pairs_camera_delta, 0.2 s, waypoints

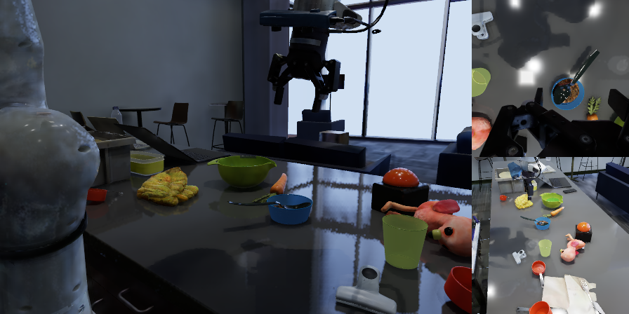R 124 -101 673, -16 96 24, -76 -27 59, 83. Camera 336, -2 -98 -20

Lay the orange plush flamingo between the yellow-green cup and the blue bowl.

position x=+56 y=+10 z=+0 rotation rx=-0.6 ry=-2.6 rz=-1.6
